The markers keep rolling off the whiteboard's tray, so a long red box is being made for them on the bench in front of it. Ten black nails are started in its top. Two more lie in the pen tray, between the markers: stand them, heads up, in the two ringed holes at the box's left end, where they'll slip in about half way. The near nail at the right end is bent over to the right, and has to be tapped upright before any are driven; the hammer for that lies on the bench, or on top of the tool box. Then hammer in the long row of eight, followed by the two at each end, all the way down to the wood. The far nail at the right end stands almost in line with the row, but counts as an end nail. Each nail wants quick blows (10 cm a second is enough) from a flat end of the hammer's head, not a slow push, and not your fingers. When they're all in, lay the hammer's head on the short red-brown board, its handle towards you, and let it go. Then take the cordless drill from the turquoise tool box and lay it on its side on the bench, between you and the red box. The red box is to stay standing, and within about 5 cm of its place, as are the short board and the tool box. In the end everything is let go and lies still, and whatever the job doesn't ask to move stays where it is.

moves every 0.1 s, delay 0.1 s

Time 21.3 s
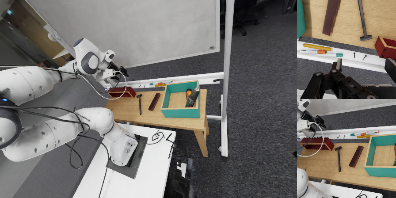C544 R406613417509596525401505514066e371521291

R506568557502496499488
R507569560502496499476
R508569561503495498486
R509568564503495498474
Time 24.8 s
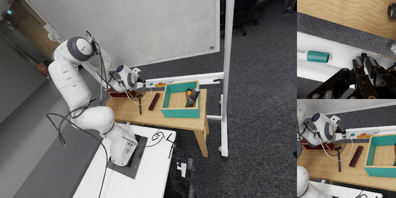C544 R412677460510593535401508506014e391529380

hold
hold
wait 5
R499500500500500500486
R499500500500500500486
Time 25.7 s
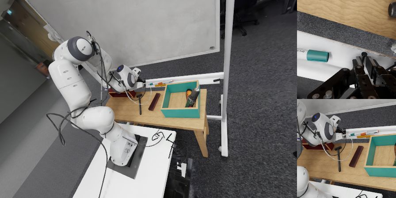C544 R412676461510593535401508506010e391529380

R499500500500500500490
hold
hold
hold
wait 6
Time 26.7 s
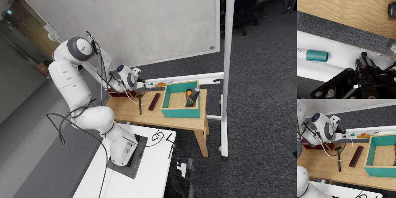C544 R412676461510593535401508506002e391529380

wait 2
R500485496
R499469493
R496452490499498500497
R492439484498497499497
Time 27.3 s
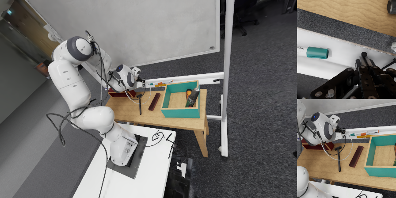C544 R411673462510593537401508506002e390526377

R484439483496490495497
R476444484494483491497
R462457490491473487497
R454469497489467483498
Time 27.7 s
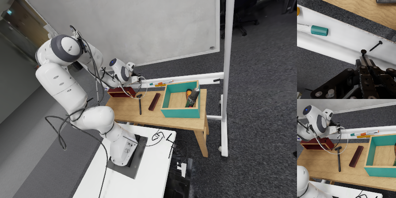C544 R404657462510593535401514492000e386519366

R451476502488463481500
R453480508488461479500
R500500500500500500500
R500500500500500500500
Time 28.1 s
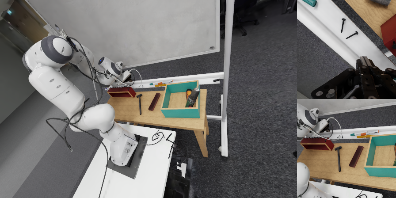C544 R387652464512594532411524461000e382517361

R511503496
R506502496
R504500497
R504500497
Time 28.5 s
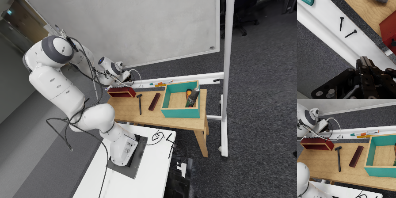C544 R389653464511594531409523464000e382517361

R513505493501501502514
R523511489503505505507
R537518484505509509512
R543523481506511511500
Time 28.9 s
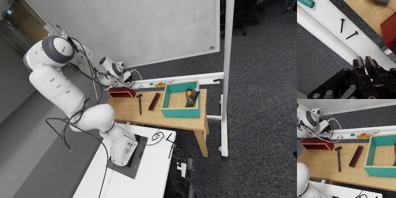C544 R393655462509594533407520469009e384517362

R535519483505508508506
R531521488504506506500
R527524492504505505500
R521524497503503504500
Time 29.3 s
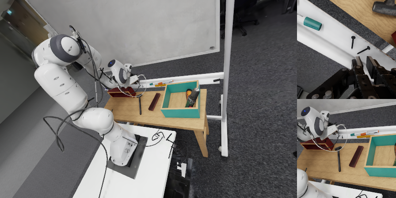C544 R404661458504593537404514477015e391519366

R518525500502502503500
R511518501
R505510504
R502503505
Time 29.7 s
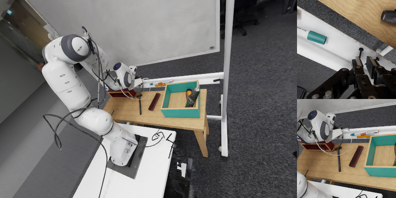C544 R408668457503592538403511480015e396522370

R501500505
R502499504
R503499503
R503500502
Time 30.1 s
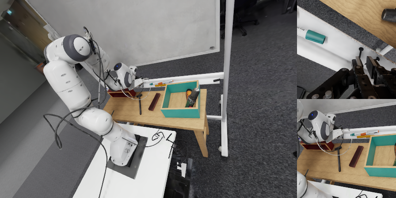C544 R408668458503592539403511480015e396523371

R502501501
R501501500
hold
hold
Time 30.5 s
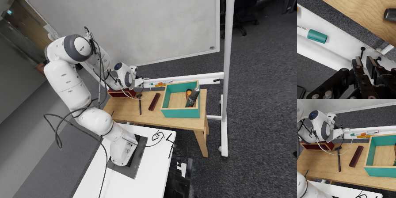C544 R408668458503592539403511479015e397523371

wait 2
R499505503e499504506
R497516509500502501500e500512518
R496522511e500516524
R496520510e499514522
R498514507
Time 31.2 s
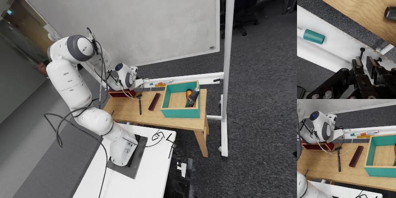C544 R407672460502592539403510479015e398525374

R500507504
R501502503
hold
hold
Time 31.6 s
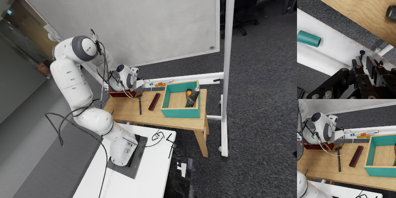C544 R407674461502592539403510479015e398527377

hold
hold
hold
hold
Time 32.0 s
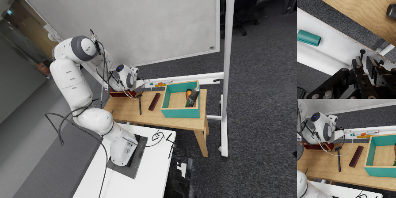C544 R407674461502592539402510481015e397527377

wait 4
R500502500
R500505502
R500508503
R500510504
